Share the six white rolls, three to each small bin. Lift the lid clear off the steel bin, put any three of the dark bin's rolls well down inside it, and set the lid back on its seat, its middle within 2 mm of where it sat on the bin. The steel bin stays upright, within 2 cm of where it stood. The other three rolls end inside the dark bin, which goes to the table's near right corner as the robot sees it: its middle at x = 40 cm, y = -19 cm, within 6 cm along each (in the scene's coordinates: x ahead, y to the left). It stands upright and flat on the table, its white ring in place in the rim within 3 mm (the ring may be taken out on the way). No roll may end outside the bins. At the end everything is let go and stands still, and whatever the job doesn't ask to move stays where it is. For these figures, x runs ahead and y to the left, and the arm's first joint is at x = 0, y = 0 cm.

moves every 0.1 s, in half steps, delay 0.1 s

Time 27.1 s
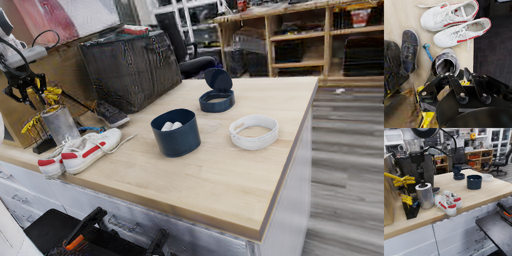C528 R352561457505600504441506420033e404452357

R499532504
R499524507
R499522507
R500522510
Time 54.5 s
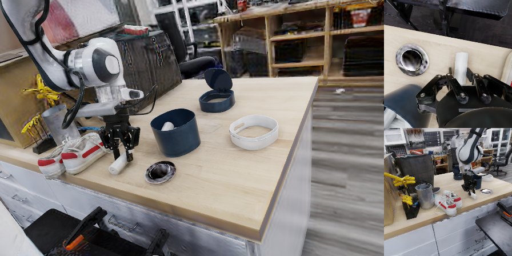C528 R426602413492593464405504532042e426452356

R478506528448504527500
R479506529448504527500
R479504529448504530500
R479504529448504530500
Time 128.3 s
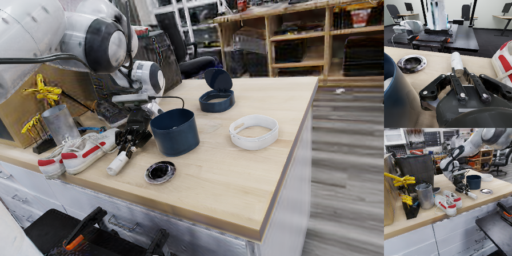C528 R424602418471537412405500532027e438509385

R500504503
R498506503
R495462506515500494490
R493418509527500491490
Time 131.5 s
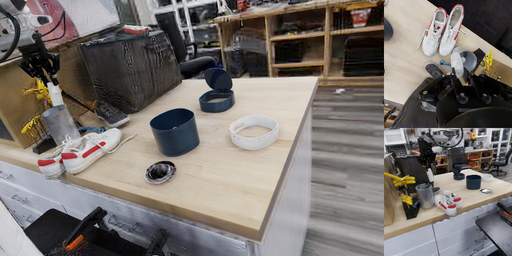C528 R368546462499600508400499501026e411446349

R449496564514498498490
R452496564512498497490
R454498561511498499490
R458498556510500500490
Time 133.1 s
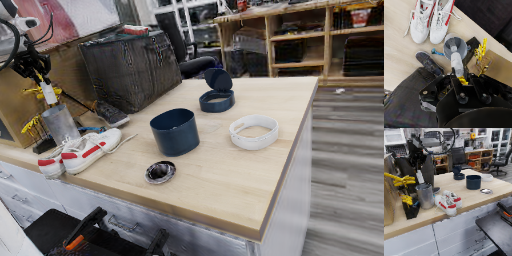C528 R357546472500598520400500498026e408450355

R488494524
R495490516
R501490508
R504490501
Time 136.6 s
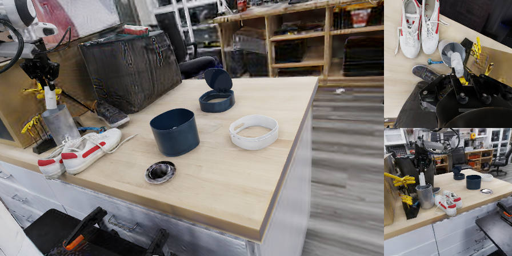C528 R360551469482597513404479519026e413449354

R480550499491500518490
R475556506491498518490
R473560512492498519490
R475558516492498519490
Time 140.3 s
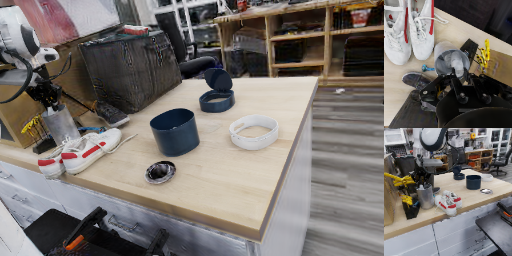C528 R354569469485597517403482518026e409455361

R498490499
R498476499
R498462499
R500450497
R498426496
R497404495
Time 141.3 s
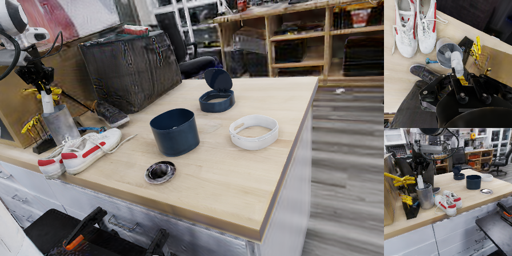C528 R355551469488598518403485518026e408449354

R491476524502478484490
R493492528502476481490
R494498533503476480490
R496500537503476480490
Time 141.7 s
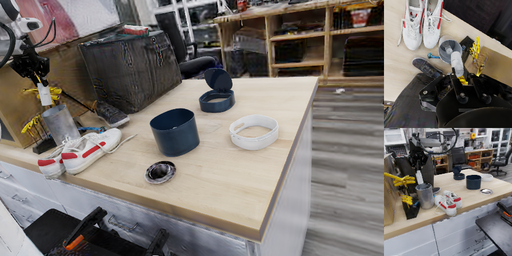C528 R355546470493598519401491509026e407448352

R496502537504480483490
R495502532502486488490
R494502526501492493490
R494502523499494494490
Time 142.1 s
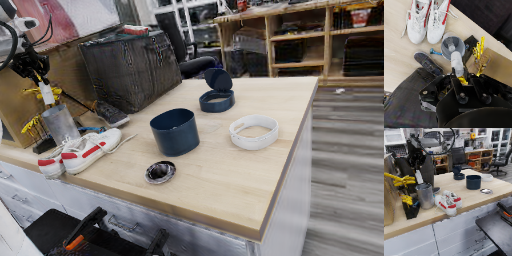C528 R356546472498598521400498501026e406449354

R495500522498494496490
R494500521498496496490
R492500519
R495500516
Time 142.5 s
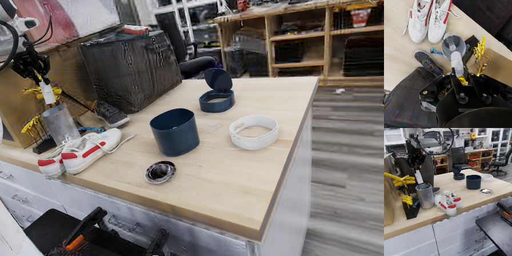C528 R356546473500598520400500499026e406450355

R497500510
R499498504
hold
R500496497
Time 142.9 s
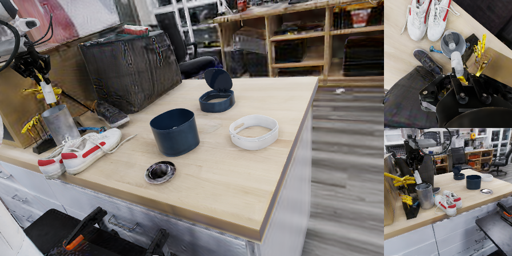C528 R355546475500598520400500499026e405452357

R501498496
R501498496
R501498496
R501498496
R501500496
R502498494
R504498495
R508504483498506512490
R515510471496510525490
R520516459493516535490
R523520455493516541490
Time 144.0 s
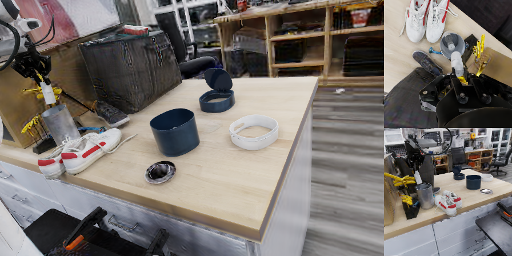C528 R355547474496598518400495502026e406451357

R517528460493514535490
R509534463493512531490
R496542473493508525490
R488548483493504522490
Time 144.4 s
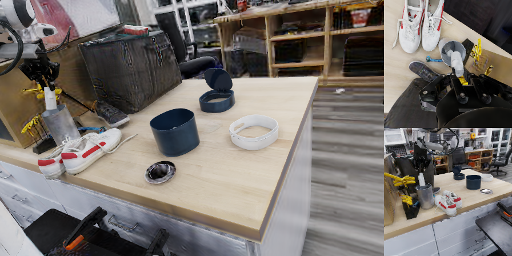C528 R359552470482598513402481509026e411450355

R483550492492504519490
R482548501495502519490
R482544506496502517490
R485530509499502514490
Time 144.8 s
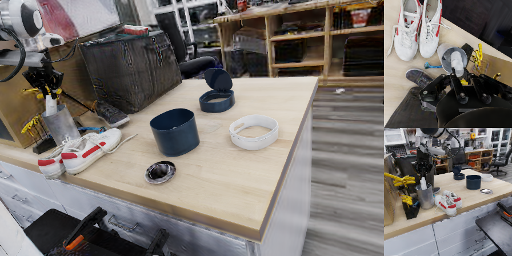C528 R359558467477597508403477511026e412451357

R485522509499504514490
R484516510499504514490
R483516512499504514490
R484518513499504514490
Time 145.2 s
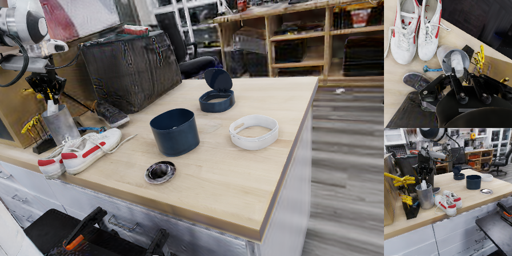C528 R359563466475597506404475511026e413453359

R485518516499504514490
R483516518502502514490
R483510518502502514490
R483504518503504512490
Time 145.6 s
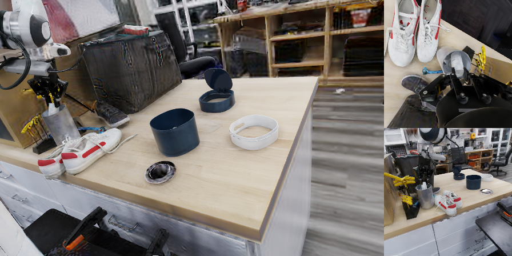C528 R358565466474596504404473512026e413454361

R485500516501504511490
R485498516503504510490
R486498514503504510490
R486498514503504510490
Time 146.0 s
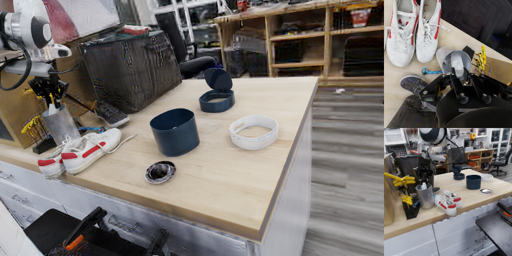C528 R358566467473596505405473512026e414455361

R490500513503502510490
R494500511502502507490
R496500505
hold
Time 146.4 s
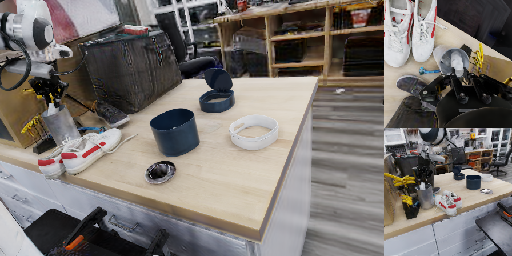C528 R357566468469595506406469513026e415455362

hold
hold
hold
hold
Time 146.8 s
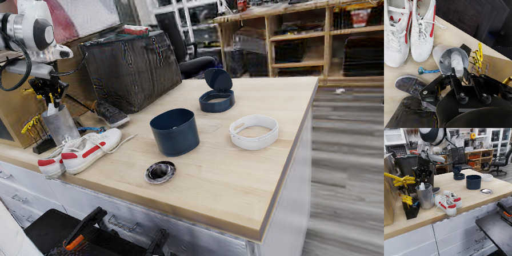C528 R356566469468595506406468513026e415456362

hold
R501504498
R501510498
R501516498
R501522498
R501526498
R502528497
R501526496501500496490
R501526496502498491490
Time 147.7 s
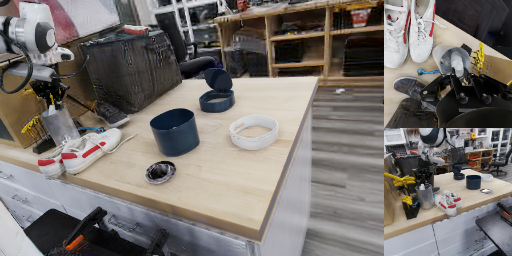C528 R356568469468594506406467513026e415457363

R501524493506498487490
R501526493508498481490
R503526492510498477490
R506526489509500476490
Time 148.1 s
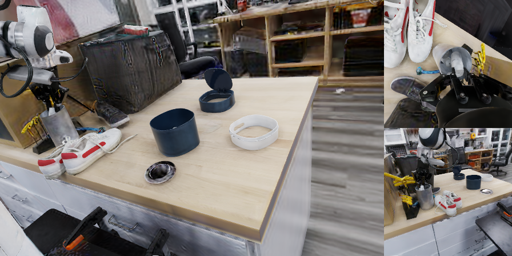C528 R354571469470595508405469511026e413457364

R507526488509502476490
R510524487509502476490
R513522487510502477490
R513520487512502476490
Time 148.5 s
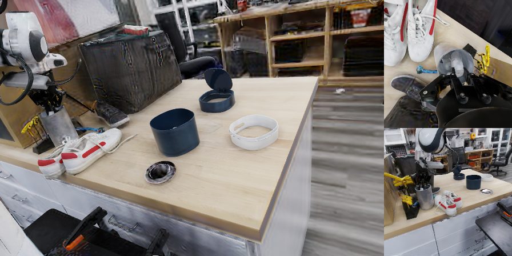C528 R353574468477597511403477508026e410458364

R516514490508504481490
R517506488507504485490
R520500491504504488490
R522498492505504491490
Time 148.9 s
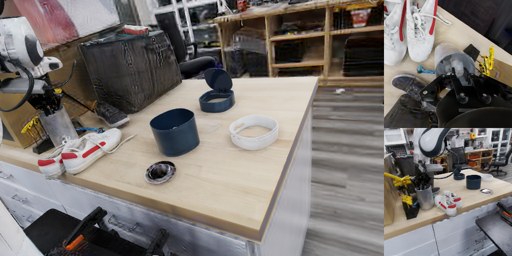C528 R352576468483598513402481508026e407458364

R522498492503504490490
R522498492503504490490
R517496491503502492490
R512496492
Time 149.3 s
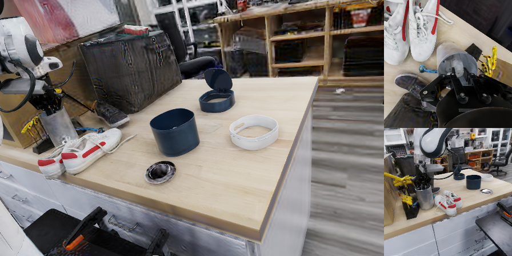C528 R353577468485598515402484508026e407457364

R508496493
R505500497
hold
R499502502
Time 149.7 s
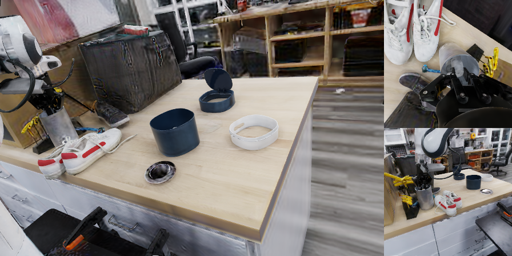C528 R355576467487598516401486509026e406456362

R498502503
R498502503
R498502503
R498502503
R498502503
R498502503
R498502503
R498502503499500502514
R498502503499500502510
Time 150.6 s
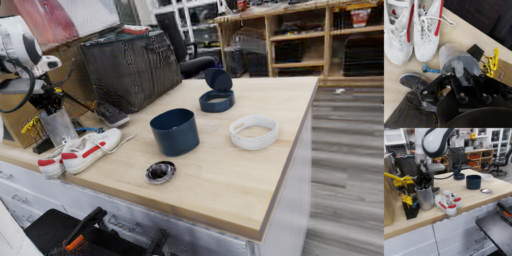C528 R355576466487598516401486509026e406456362

R498502503499500502510
R498502503499500502505
R498502503
R498502503
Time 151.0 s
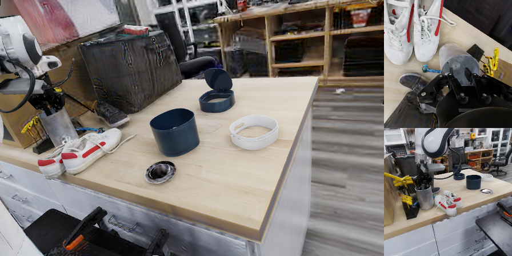C528 R355576466487598516401486509037e406456362

R496502505
R498500503
hold
hold
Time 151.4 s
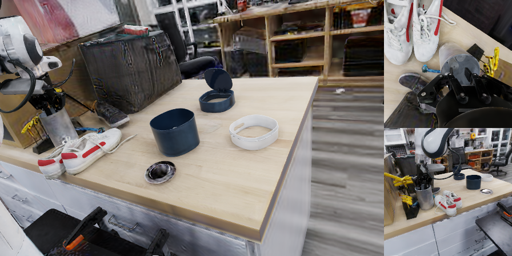C528 R355576467487598516401485509037e406456362

hold
R500464497
R502430494
R505404491498496499500
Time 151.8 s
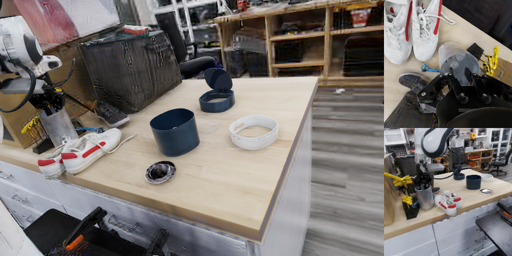C528 R354575468486598516402485509037e407456362

R511388483497494498500
R511402480497484495500
R510422477496474492500
R507448478495464491500
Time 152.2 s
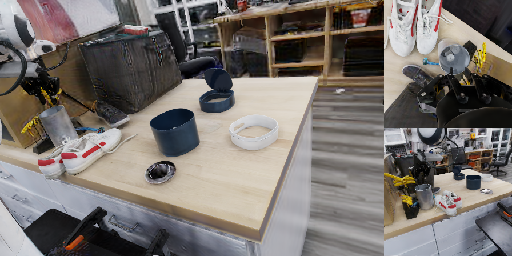C528 R355561469486598516401485505037e408452358

R505466481495458491500
R504474485493454489500
R504478488493452489500
R503480492493450489500
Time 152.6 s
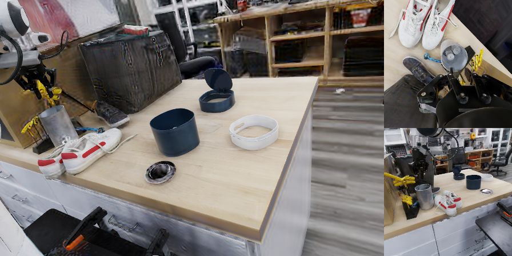C528 R355556467488599512402490485037e408451356

R502482497496450489500
R501488498496448489500
R503490500496446486500
R504492501496446486500
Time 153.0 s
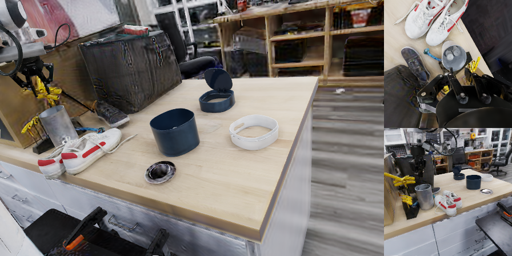C528 R354553466489599507408493461037e408451357

R505492504497446485500
R506492505497446485500
R506490505497446485500
R506490505497446485500
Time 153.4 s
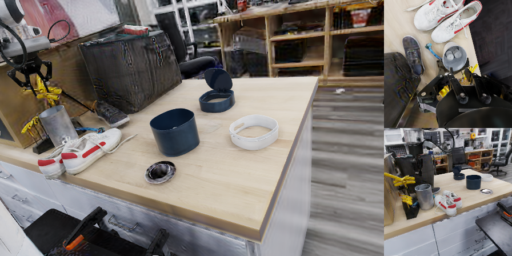C528 R354552466493600503422497438037e408453359

R506490505497446485500
R506492505497462488500
R505496504499476492500
R505498504499488494500
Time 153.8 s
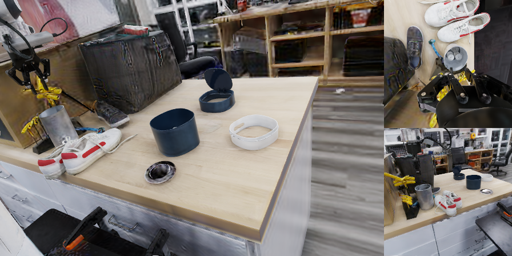C528 R354550466497600501438499422037e408455361

R506500502499492494500
R507500501499496494500
R507500501499496494500
R504498501
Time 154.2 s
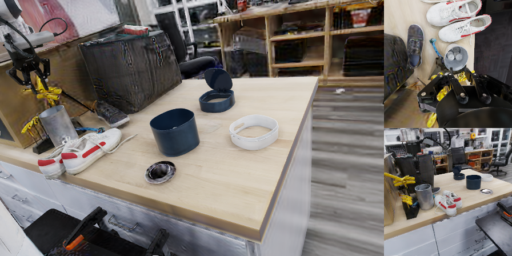C528 R354550466498600500441499420037e408455361

hold
hold
hold
hold
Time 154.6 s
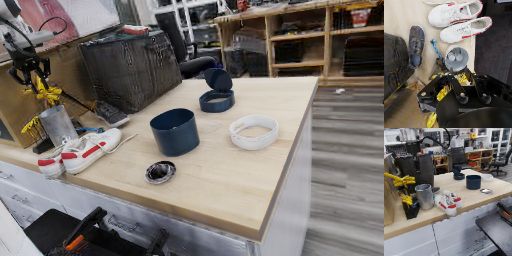C528 R355550467499600500441500419037e408455361

hold
R522508479
R546512462
R568518444501500498500
R561512446
R564508436
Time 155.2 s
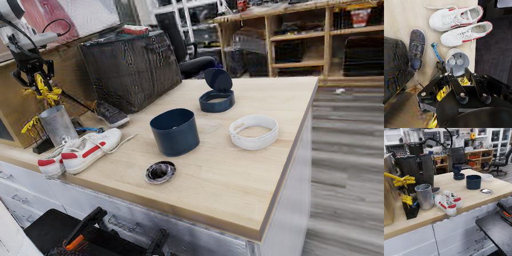C528 R360552464501600499442500418037e409454360

R566508427506502502500
R572510416506504502500
R559508429506504502500
R563508425506504502500
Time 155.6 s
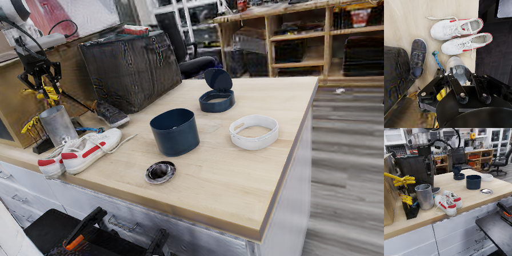C528 R368555458502600499443501418037e412449354

R565510424505504504500
R573512418505504504500
R562510432506504502500
R566510430508504503500
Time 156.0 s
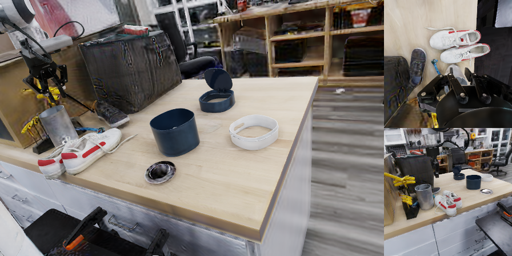C528 R377557450503600499443501418037e413444347

R567510426508504503500
R576512420508504503500
R565508434509504502500
R569508432509506502500
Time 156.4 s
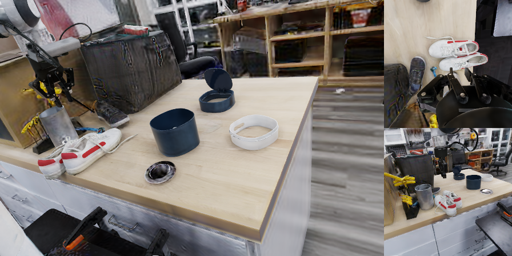C528 R385559443502600499443501418037e413441339

R572510429509506502500
R580512423509506502500
R567508436507506501500
R570508435507506501500
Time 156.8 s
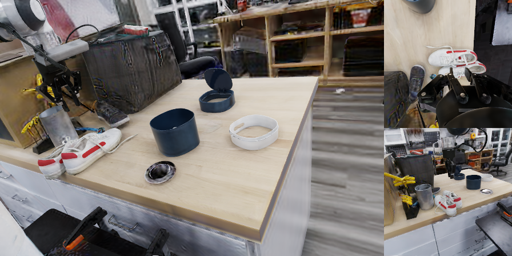C528 R394561435503600500443501418037e412438333

R572510432509506502500
R581514427509506502500
R567510438509506502500
R570508435510506500500
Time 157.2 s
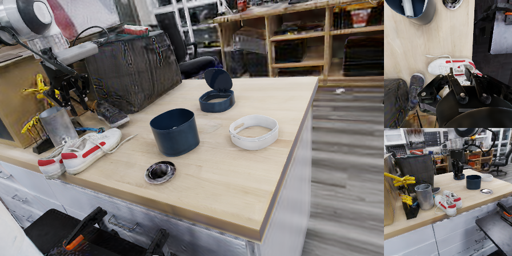C528 R402563428503600500444502417037e411436326

R571508434510506500500
R580512426510506500500
R567508438510508500500
R568510437510508500500
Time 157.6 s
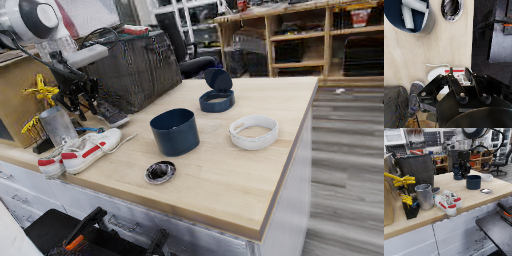C528 R411565421504600500444502417037e410435321

R570510435510506500500
R579514427510506500500
R566510440510506500500
R565514437512508502500
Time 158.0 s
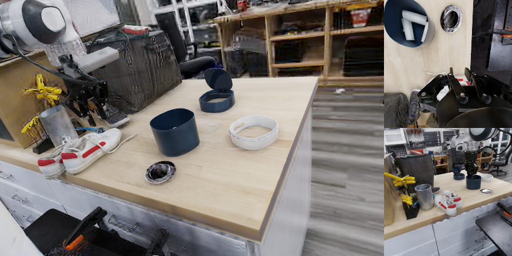C528 R420568413504600501444503417037e410435316

R565518437512508502500
R573524431510506500500
R577536429510506500500
R577542429510506500500
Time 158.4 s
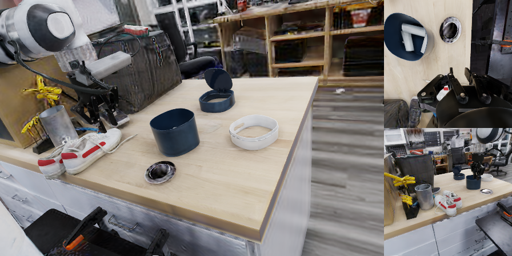C528 R429571406504600501444503417037e410434313

R572546432510508500500
R567556436508508499500
R563566440508506499500
R558570447508506499500
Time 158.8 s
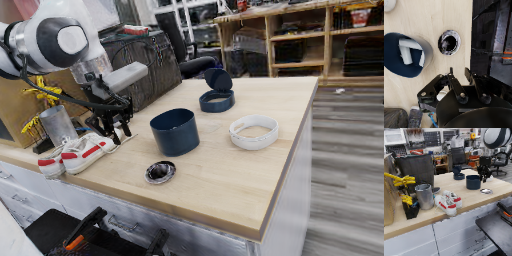C528 R438578398504600503443505418037e412434314

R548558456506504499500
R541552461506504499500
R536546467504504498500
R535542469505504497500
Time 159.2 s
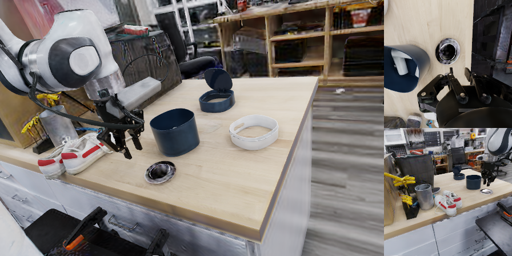C528 R444586393503600504443505418037e416435319

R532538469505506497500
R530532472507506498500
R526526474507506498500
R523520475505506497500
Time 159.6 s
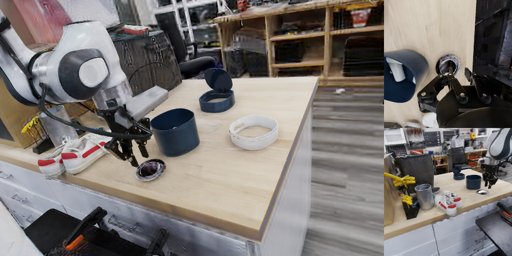C528 R447591391503600504443505418037e420436324

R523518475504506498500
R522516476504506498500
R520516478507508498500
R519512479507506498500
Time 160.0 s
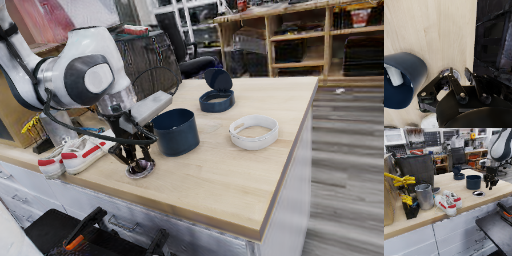C528 R448594390503600503444504418037e422437326

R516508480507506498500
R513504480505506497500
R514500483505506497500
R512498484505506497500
